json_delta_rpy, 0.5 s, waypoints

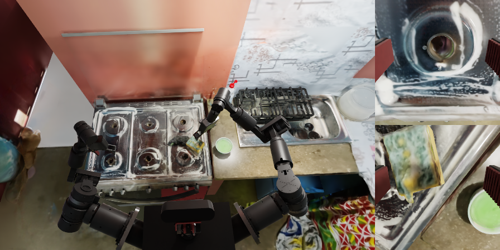R 457 -113 193, 6 14 -99, 59 -81 -8, 86. L 375 469 155, 1 1 -100, 0 -100 -1, 86. Camera -97 3 1366, 47 -2 -88, -5 -100 0

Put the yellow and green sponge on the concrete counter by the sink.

{"right": {"position": {"x": -8.2, "y": 47.0, "z": 3.0}, "rotation": {"roll": -2.9, "pitch": -3.4, "yaw": 5.0}}, "left": {"position": {"x": 0.1, "y": -0.2, "z": 0.0}, "rotation": {"roll": 0.0, "pitch": 0.0, "yaw": -0.1}}}
